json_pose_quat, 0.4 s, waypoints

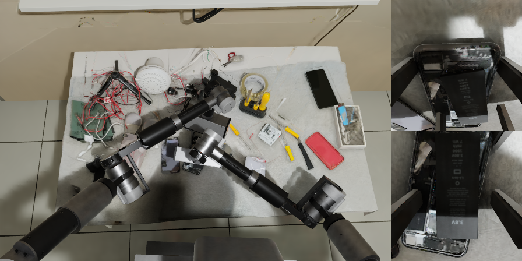R 453 46 25, 31 -2 -95, -11 -99 -1, 58. L 517 39 14, -21 7 -98, -33 -94 1, 67. Camera 58 59 1228, 38 0 -92, 5 -100 2
{"right": {"position": [0.453, 0.046, 0.025], "rotation": [0.004, 0.986, -0.057, 0.156], "gripper": 0.058}, "left": {"position": [0.517, 0.039, 0.014], "rotation": [0.016, -0.980, 0.168, 0.108], "gripper": 0.067}}

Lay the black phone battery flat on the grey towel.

{"right": {"position": [0.453, 0.047, 0.021], "rotation": [0.004, 0.986, -0.061, 0.155], "gripper": 0.057}, "left": {"position": [0.517, 0.040, 0.014], "rotation": [0.014, -0.979, 0.172, 0.108], "gripper": 0.025}}
